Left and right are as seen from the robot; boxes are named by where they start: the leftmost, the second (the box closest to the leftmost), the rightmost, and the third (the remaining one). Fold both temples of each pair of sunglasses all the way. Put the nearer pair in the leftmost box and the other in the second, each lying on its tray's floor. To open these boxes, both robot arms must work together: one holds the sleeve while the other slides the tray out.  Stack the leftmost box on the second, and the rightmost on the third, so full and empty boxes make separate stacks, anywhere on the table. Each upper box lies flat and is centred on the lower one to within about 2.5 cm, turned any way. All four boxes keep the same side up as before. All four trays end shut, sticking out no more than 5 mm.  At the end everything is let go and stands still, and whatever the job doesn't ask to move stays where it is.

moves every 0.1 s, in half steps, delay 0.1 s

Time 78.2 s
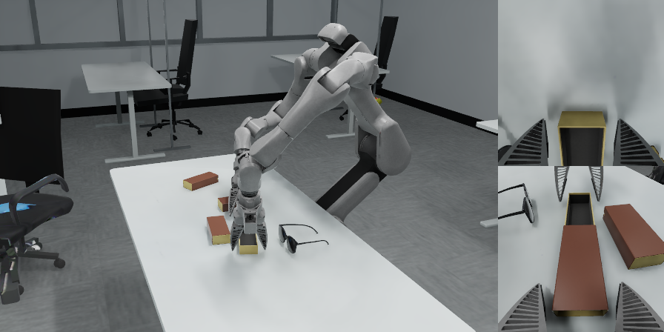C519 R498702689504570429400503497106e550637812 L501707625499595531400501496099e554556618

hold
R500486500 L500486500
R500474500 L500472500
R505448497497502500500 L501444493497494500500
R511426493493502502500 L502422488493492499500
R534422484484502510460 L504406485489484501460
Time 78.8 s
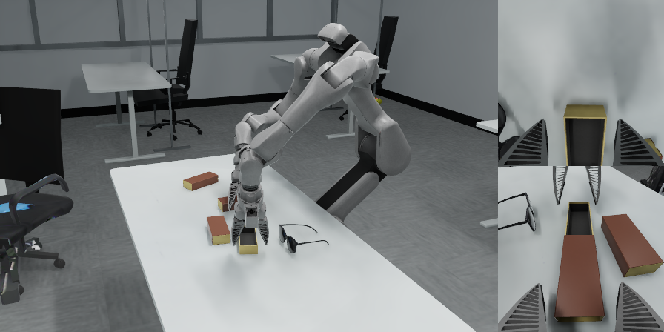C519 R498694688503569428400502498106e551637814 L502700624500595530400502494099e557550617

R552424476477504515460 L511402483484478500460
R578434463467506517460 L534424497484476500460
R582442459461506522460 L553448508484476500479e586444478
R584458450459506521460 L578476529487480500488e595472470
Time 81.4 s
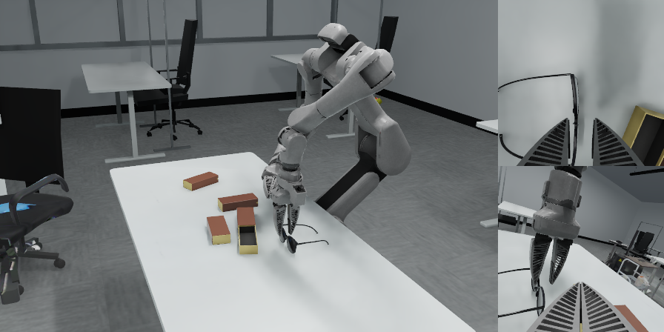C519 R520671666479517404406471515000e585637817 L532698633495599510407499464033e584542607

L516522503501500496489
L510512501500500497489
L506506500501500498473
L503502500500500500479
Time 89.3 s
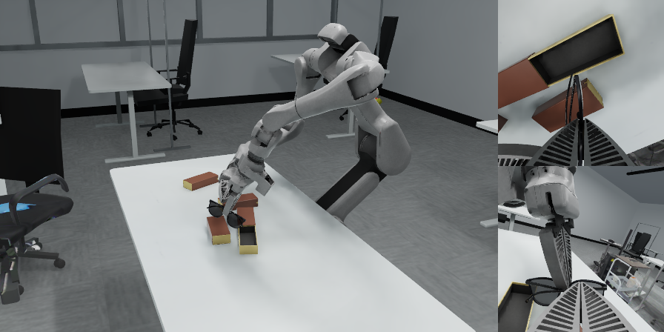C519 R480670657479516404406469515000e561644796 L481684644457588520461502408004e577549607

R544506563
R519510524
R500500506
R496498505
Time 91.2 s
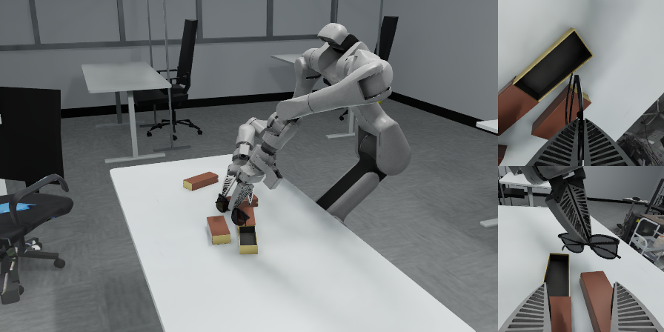C519 R490678668492550414401490503097e556642803 L486676640448585505444470423004e587548605

R528530547530494483505 L522498492463526519496
R530530564524494486500 L521510497463526519496
R529530558516496490500 L527522502462528518496
R521522546511498493500 L528526500462528518496e469520503
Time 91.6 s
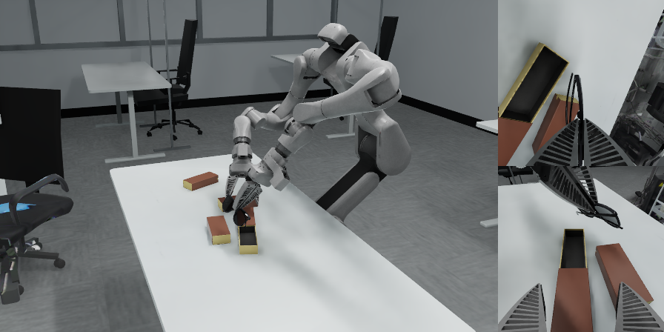C519 R496684678502566425400501499106e548640803 L489676637435576494438443447004e591553604

R514514527505500497500 L527526502462528518496e454520506
R505508512 L512512502459532521496
R502504504 L524526502460530516496
L530532502460530516496
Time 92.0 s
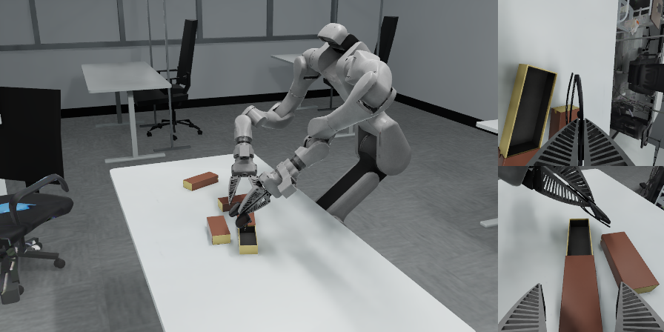C519 R498686682504569428400504498106e548639806 L492678637423563488440423479004e583559605

L531534500460530516496
L533536501460528513496
L530534502464524512496e450570526
L529532503468522513496e458566525
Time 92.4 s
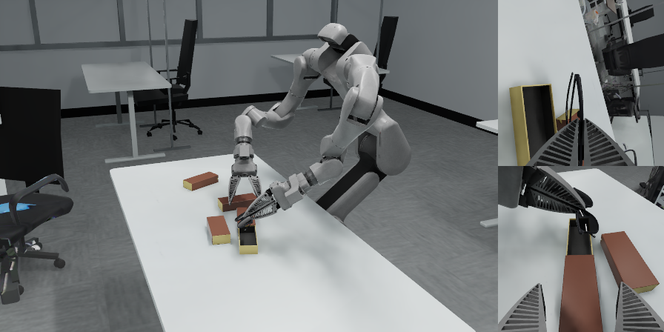C519 R498686683504569428400504498106e548639806 L496682637413549489450414513004e574572608

L519522505478518508496
L516518503485512503496
L504504501492506504496
hold
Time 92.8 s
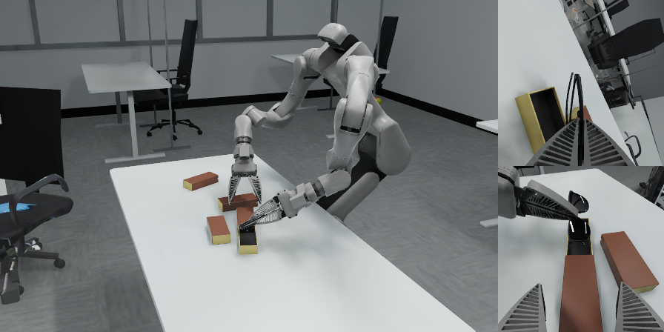C519 R498686683504569428400504498106e548639806 L499685638410543491457415530004e569580611

hold
L497498497
L497498497
hold
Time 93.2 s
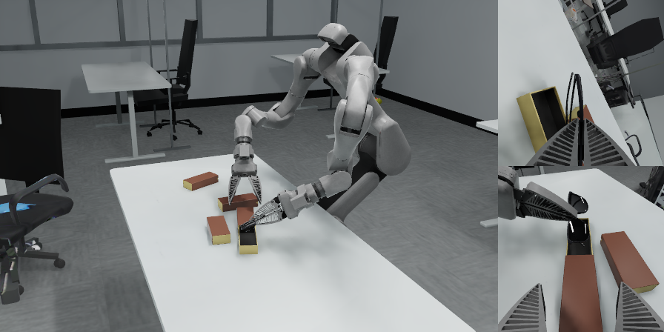C519 R498686683504569428400504498106e548639806 L499685638410542492457415531004e569582611

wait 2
L498516499
L496534499500502500496
L503538503
L503530505
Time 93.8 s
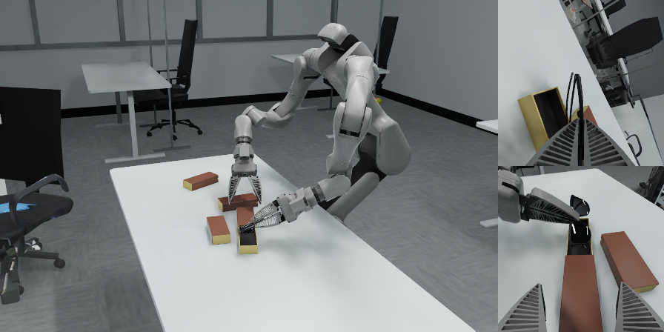C519 R498686683504569428400504498106e548639806 L498689637409542492458415532004e569584612

L503526505
L502526504
L503520505
L503512505
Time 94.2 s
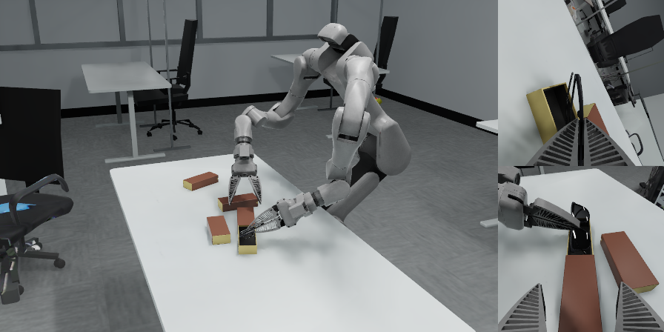C519 R498686683504569428400504498106e548639806 L498693638409541492458415532004e568588613

L504506508
L501504511
L503504515
L504504514
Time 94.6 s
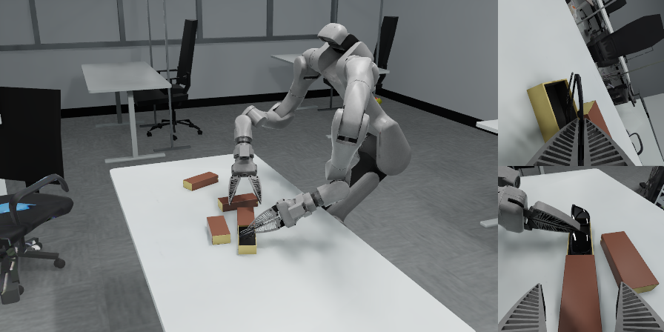C519 R498686683504569428400504498106e548639806 L498694640409541492458415532004e568589614

L505504509
L505504504
L502504501
hold
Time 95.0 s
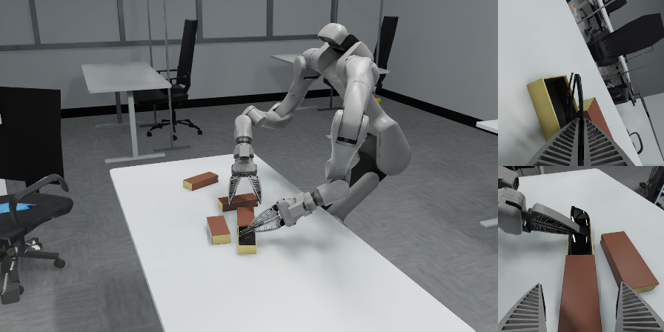C519 R498686683504569428400503498106e548639806 L498694641409542492458415532004e568590614

hold
L503502500
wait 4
L498504499508496494496
L497506497516494487496
L488500498519494487496
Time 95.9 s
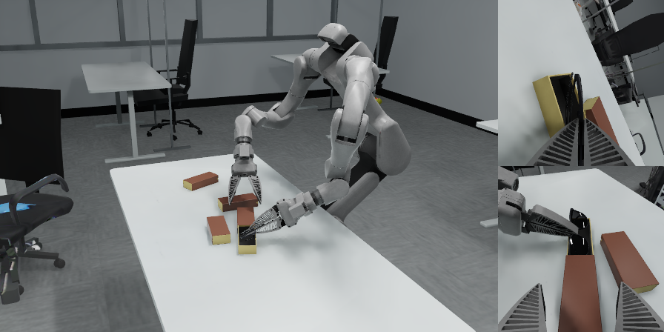C519 R498686683504569428400503498106e548639806 L499696641411546493454416528004e567588614

L484496497517494489496
R502536488 L487494497509496495496
R504572477500502500500 L491494498
R512574473 L497494500502500501514
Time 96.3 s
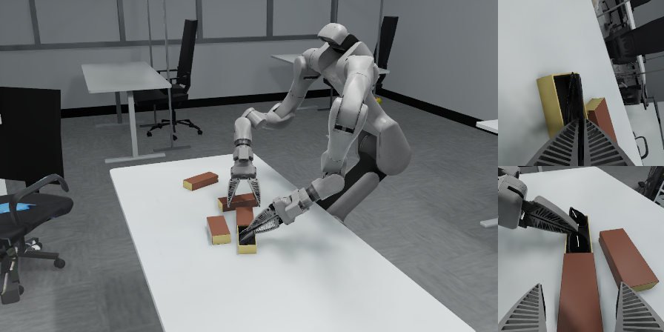C519 R497691682503569428400503499106e549639806 L498696641415552494448417519004e566580612

R509558476 L499490502502500501508
R507534482 L507488501500500500506
R505516488 L517488501
R502504491 L520488501
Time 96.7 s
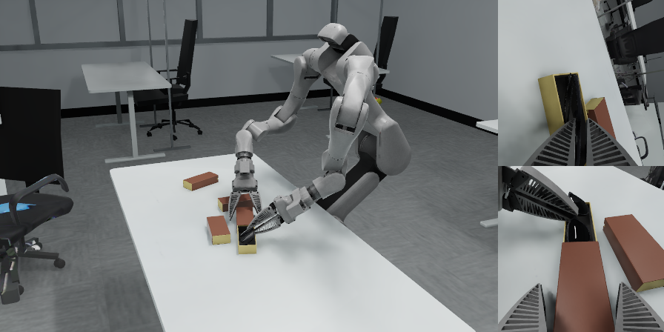C519 R498702679503569428400504500106e552641803 L499695641415553494447417518013e567579612

R504500493 L520488501
R502498494 L521488500
R502498494 L520488498
R502498494500498500460 L505488497507498495500
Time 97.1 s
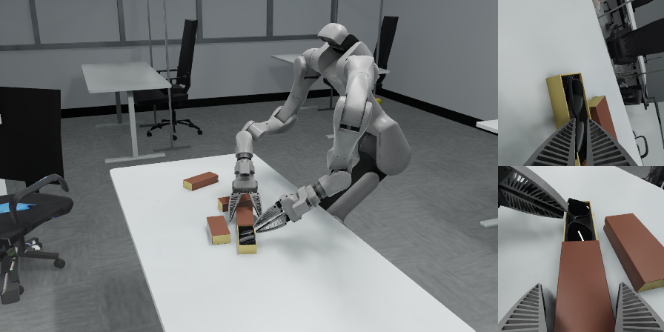C519 R498702678503569428400504500106e552641802 L504694641415553494447417518013e569578611

R502498494500498500460 L493488496515494489500
R501498496500500500468 L478482498519492487500
R501498498500500500470 L477482496519492487500e515426489
R501500498500500500471 L476480498515496492500e553452477
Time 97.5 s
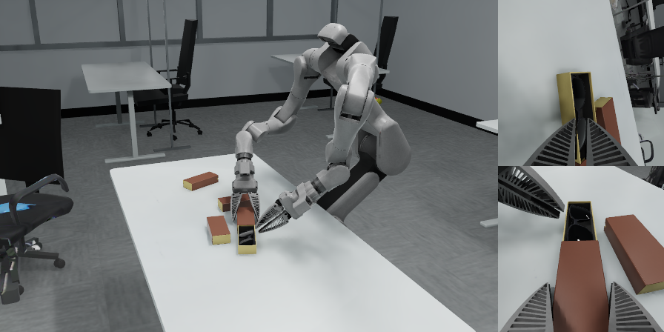C519 R499702678503569428400504499084e552641802 L506695640421562497438422507013e571569609

R502502501500500500471 L480480496509496495500
L495490488509492492500e574488481
L492490494511494493500
L488496495507498485487
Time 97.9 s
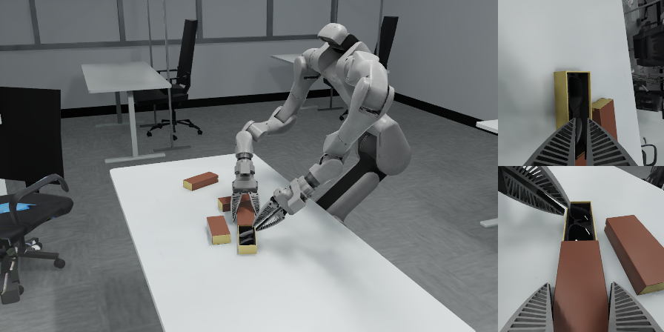C519 R499702678503569428400504499084e552641802 L504693640426567499433426500013e582562605

L486500498504502477487
L477494499502502476500
L476496501501502474500e435432524
L479500500500502472500e429436529
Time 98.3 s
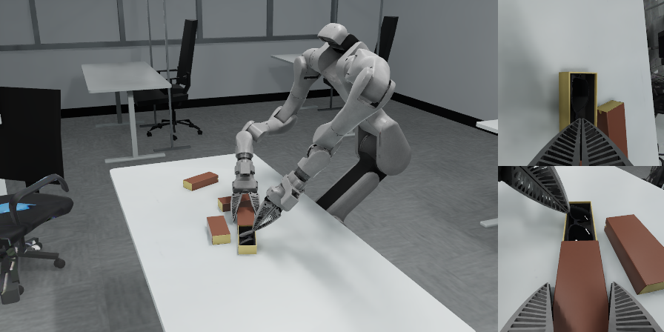C519 R499702678503569428400504499084e552641802 L503695640439579500421439496000e581554606

L476500501499504473500
L486500498499502486500
L494500498
hold
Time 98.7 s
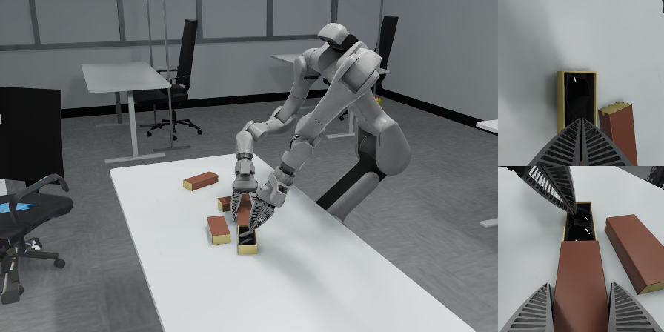C519 R499702678503569428400504499084e552641802 L500696640451587501413451497000e572546610

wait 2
L498504499
L498508499
L503512500
L502510501
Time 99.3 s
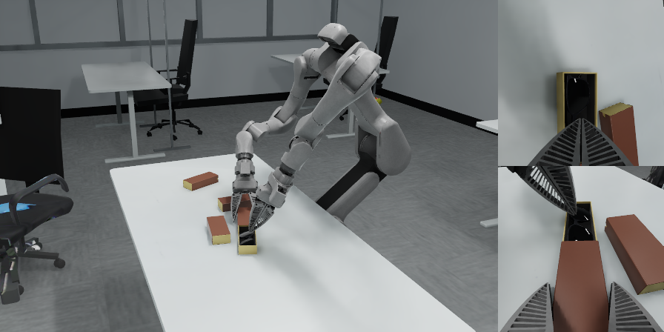C519 R499702678503569428400504499084e552641802 L500697639452587501413452497000e571547610

L499510502
L499510502
L500512500
L499510502
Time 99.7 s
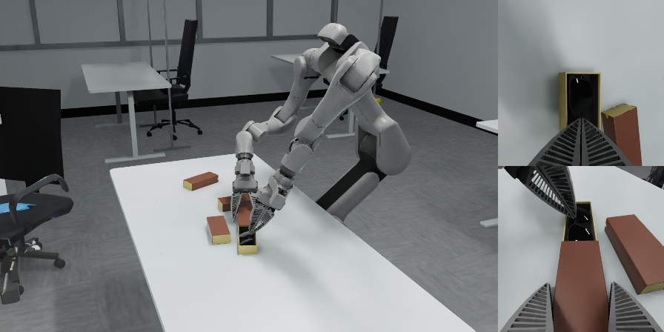C519 R499702678503569428400504499084e552641802 L500699639452588501412452497000e570548610

L499510502
L499510502
L499512502
L499508502
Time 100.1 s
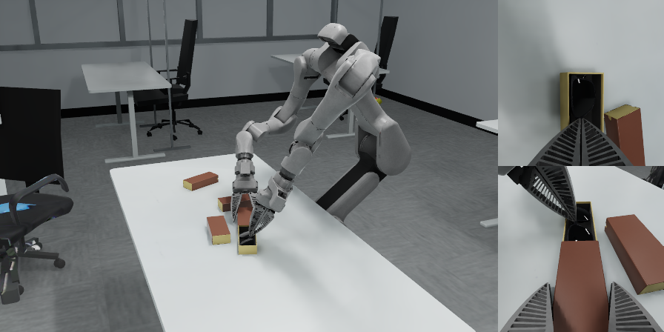C519 R499702678503569428400504499084e552641802 L500701639452588501413452497000e569550610

L500510500
L497510500
L500512500
L500500500
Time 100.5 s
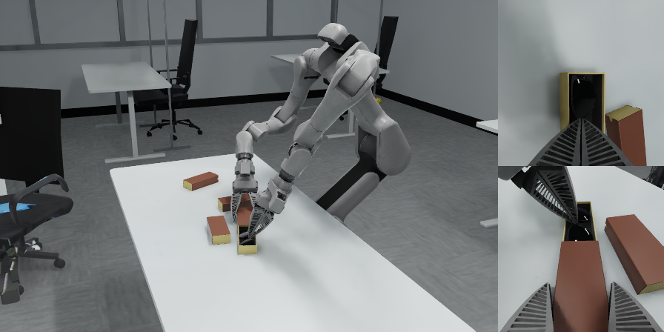C519 R499702678503569428400504499084e552641802 L500702639451587501413451497000e569551610

L500500500
hold
hold
hold
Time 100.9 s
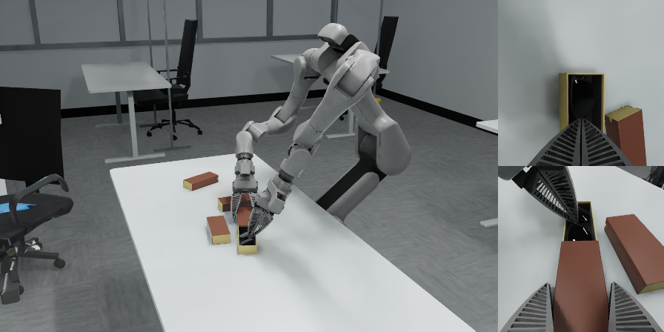C519 R499702678503569428400504499084e552641802 L499702639451587501413451497000e569550610

hold
L502476501
L502450501
R500496500 L490456447
R500494500 L482476391
L474482394
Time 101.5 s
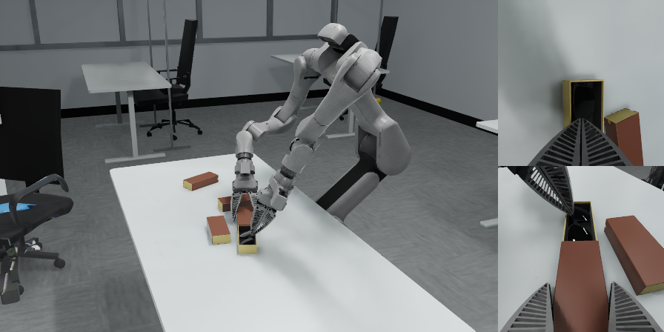C519 R499701677503569427400503499084e552641802 L502698633453588501412453497000e574545609

L475482421
L487488434
L494494432
L495514456
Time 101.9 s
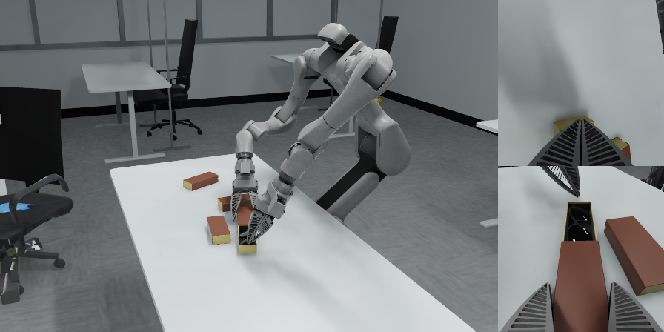C519 R499701678503569428400503499084e552641802 L499696617452588501412452498000e584545607

L494532482
L505548497e448514509
L510552498e444514511
L503530537
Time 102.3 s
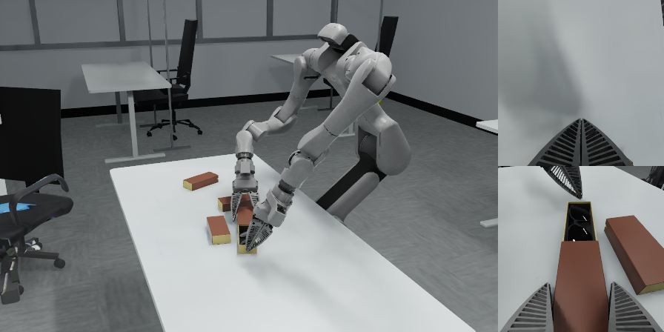C519 R499702678503569428400504499084e552641802 L497702612451587501413451496000e582549606

L504512579
L504506598
L503506596e449510517
L504506598e444512521
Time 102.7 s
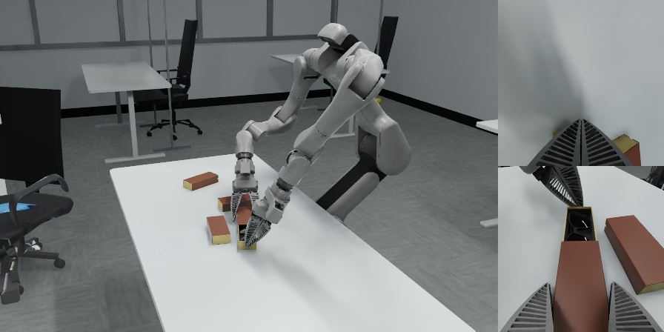C519 R499702678503569428400504499084e552641802 L497704626451587501413451496000e574551608

L506504599
L507506597
L510510597
L512510567
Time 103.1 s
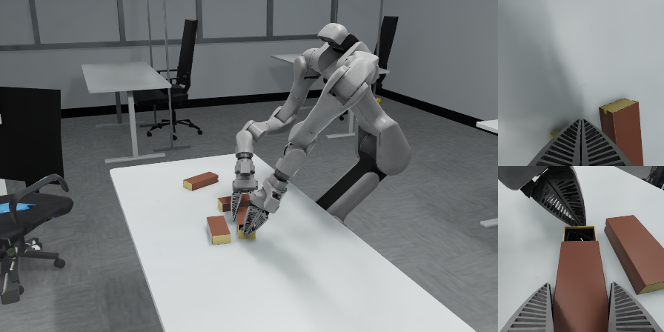C519 R499702678503569428400504499084e552641802 L495703646450587501413451496000e565555612

L515510538
L505504522
L502502523
L503502513
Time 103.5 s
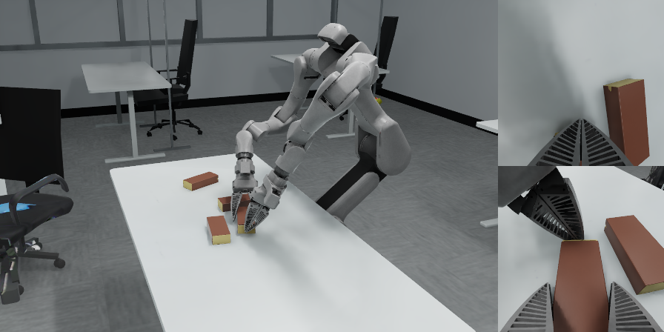C519 R499702678503569428400504499084e552641802 L496704654451587501413451497000e560559614

L503502505
hold
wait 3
R500498497 L502494488
R500496497 L503488474
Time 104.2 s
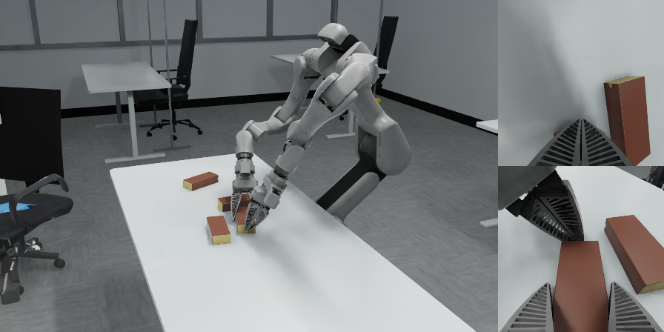C519 R499702678503569428400504499084e551641802 L497705655452588501412452497000e560559614

R498474499 L494458448500498503540
R499454502 L491436430500498503540
R481432495500490500490 L480426436499500504540
R466420487500482500490 L474426450499500507525
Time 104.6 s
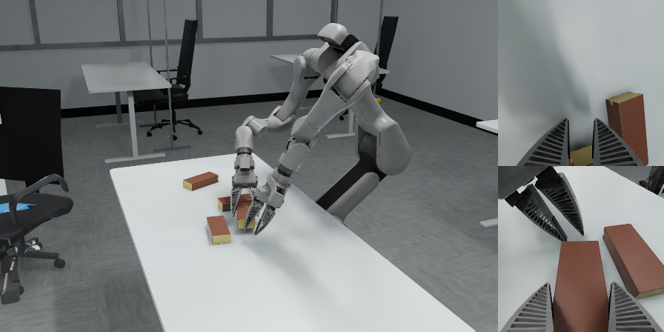C519 R498695677504569427400504498084e548640801 L500699645454589501411454497040e568551611

R439436470502480501490 L479450472500500506515
R434458455502478501490 L481472489499500504506
R442472451500486503490 L491490495
R459482458497494503490 L497496495
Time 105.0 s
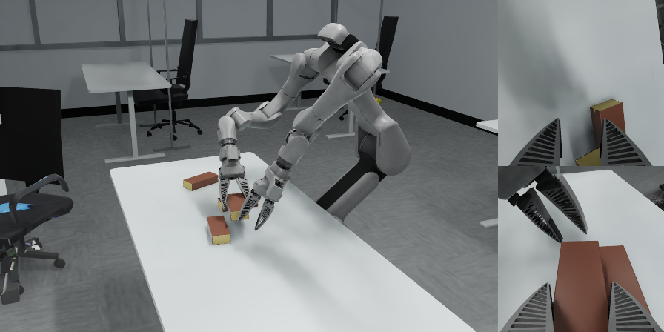C519 R489684671514569429401505484084e532635795 L498692641452588501412452497059e574544610

R485494477 L497496495
R499500492 L497496495
R505502497 L495496496
R506504500 L497498497
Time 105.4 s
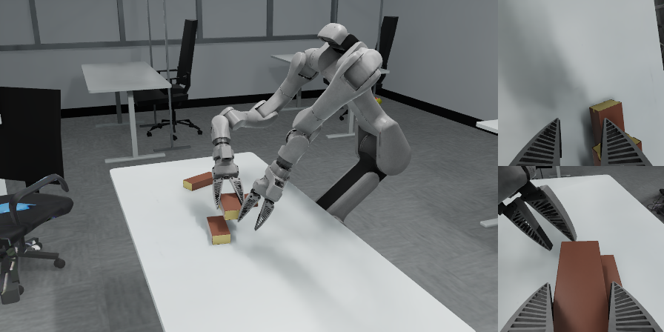C519 R485682667515569429402503483084e528634790 L498691640452588501412452497059e574543610

R506504500
R506504500
R504504501
hold
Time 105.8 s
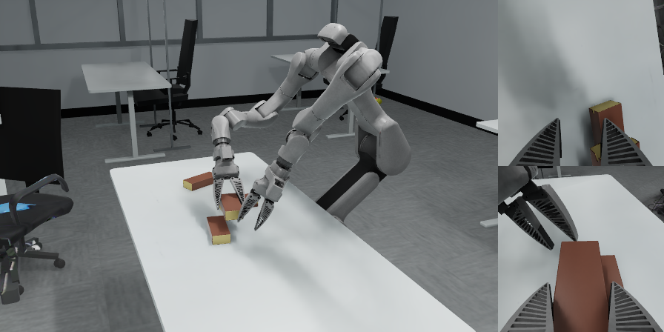C519 R485683667515569429402504483084e527633789 L497691640452587500413452497059e574543610

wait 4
R476506482
R453512463
R436506452
R435502450
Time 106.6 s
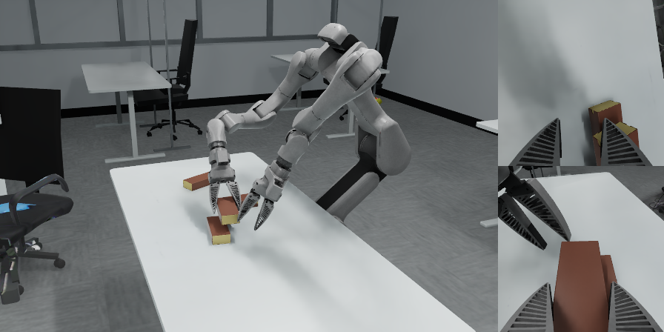C519 R480686663516569429402505482084e525632785 L497691640451587500413452497059e574543610

R459512468
R480520486
R493524496
R494518498
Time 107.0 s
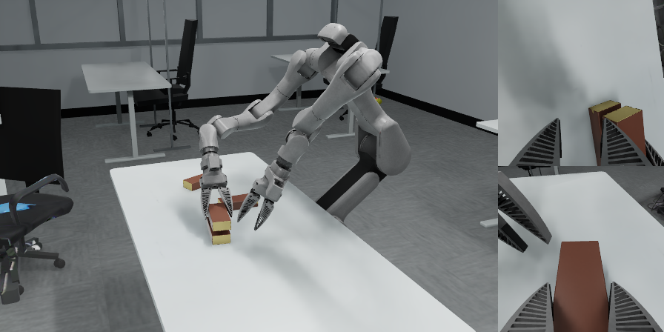C519 R474689658516569429402504482084e522630777 L497691640452587500413452497059e574543610

R498510499
R497508500
R499506502502500501525
R500506500502500501525
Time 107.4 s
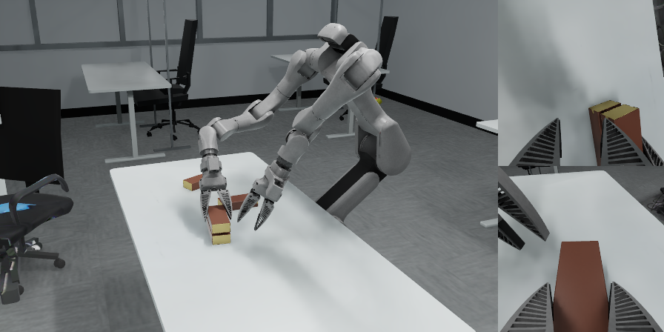C519 R474691658516569429402504482085e522630777 L497691640452587500413452497059e574543610

R498502499500500500521
R497502500
hold
hold
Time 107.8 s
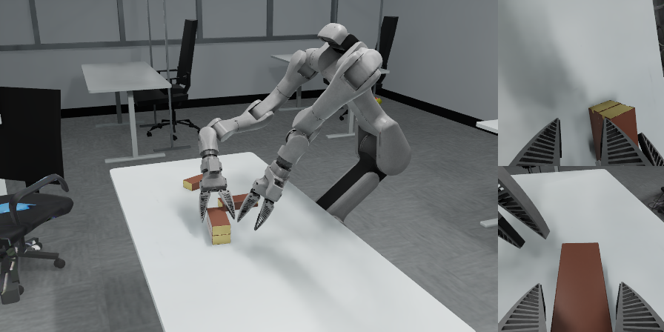C519 R474692658516569429402504482106e522630777 L497691640452587500413452497059e574543610

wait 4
R497484503
R496470507
R488452527500504500500
R485440542500506500500
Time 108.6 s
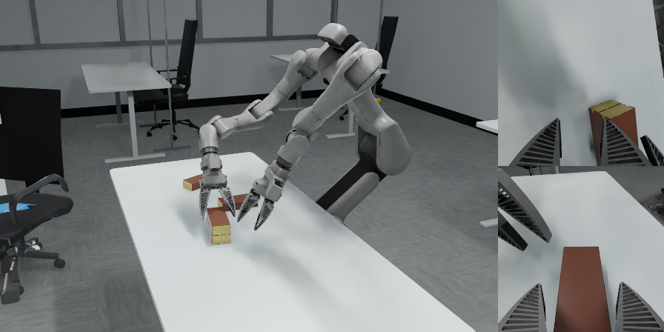C519 R473687659515569429402503482106e522630779 L497691640452587500413452497059e574543610

R487454575501512498500
R485474599500518497500
R484500622500522497500
R486518632501524498500
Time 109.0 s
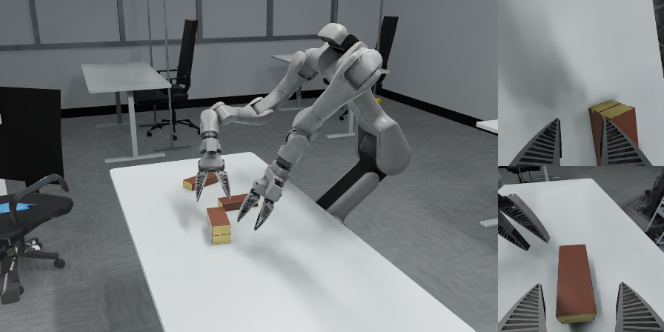C519 R468677674508568427400502491106e524631792 L497691640452587500413452497059e574543610

R488526636501524498500
R491526636500524497500
R492526634500524497500
R495526631500524497500
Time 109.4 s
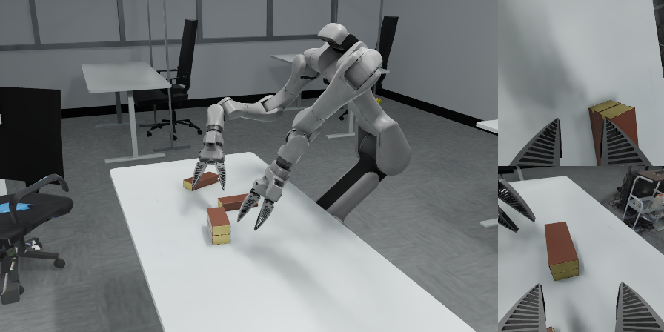C519 R461677700493567426400501510106e536632810 L497691640451587500413452497059e574543610

R495526631500524494500
R496526630500522494500
R494524628500522497500
R493522627498524499500
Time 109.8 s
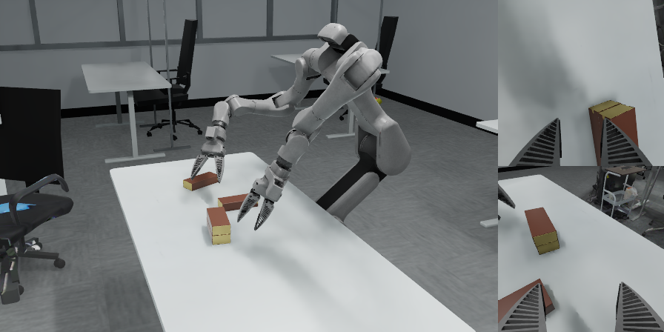C519 R456679727480566427404501527106e549631823 L497691640451587500413452497059e574543610

R492524624497528497500
R491526623495532496500
R485530623495538496500
R479532621495542496500
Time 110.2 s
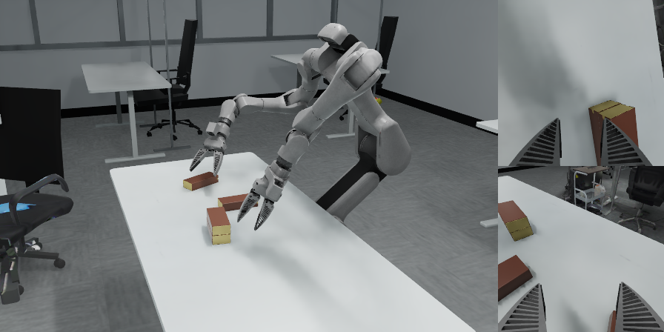C519 R450681754464564432412501548106e564630829 L497691640451587500413452497059e574543610

R482528605494542498500
R484526594494538498500
R494520563495526496500
R499514538497516497500
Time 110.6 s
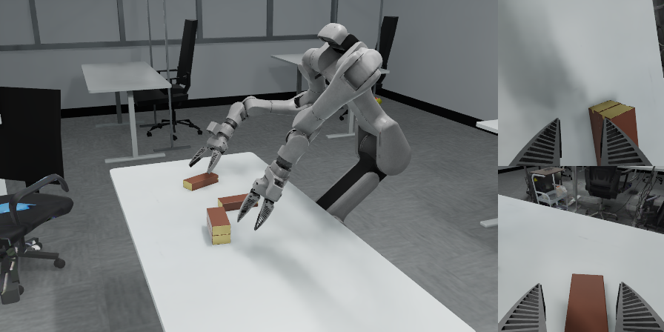C519 R445685774446562442428502569106e575632826 L497691640451587500413452497059e574543610

R501508517498508499500
R503504505
hold
R503500503
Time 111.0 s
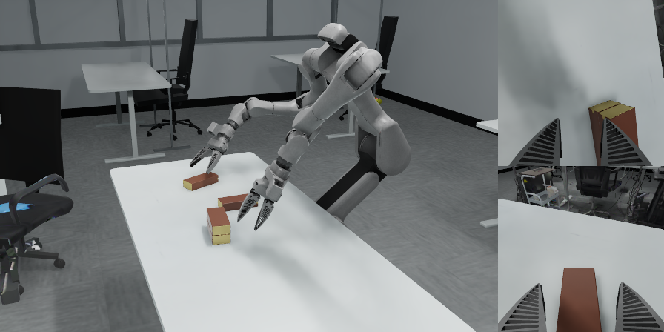C519 R445686778444562445432503573106e577633825 L497691640451587500413452497059e574543610

hold
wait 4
R495534491
R487568481
R482566477
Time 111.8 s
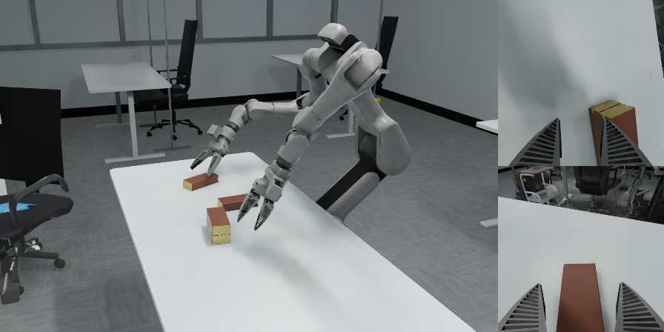C519 R445691777444562445432504573106e577633824 L497691640451587500413452497059e574543610

R477550484
R482530487
R486512491
R492502494502498501460
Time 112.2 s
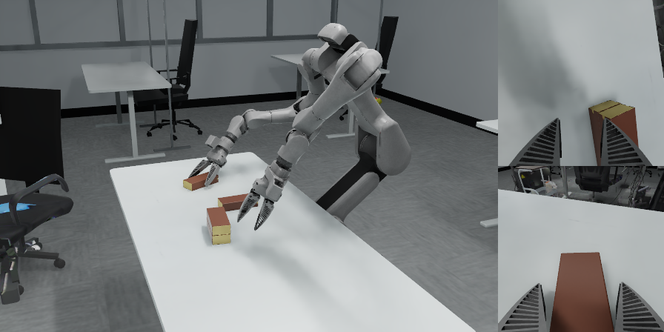C519 R443701775444562445432504574106e575636821 L497691640451587500413452497059e574543610

R497500495502498501460
R497500495500498500467
R498500496500500500468
R498498493502500501469
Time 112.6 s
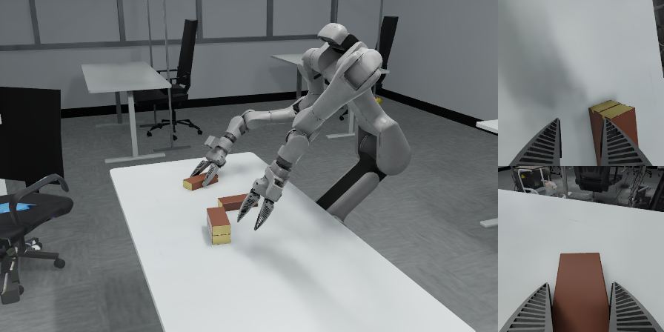C519 R442701775444562445432504573086e574636820 L497691640451587500413452497059e574543610

R500500494502498501469
hold
hold
hold
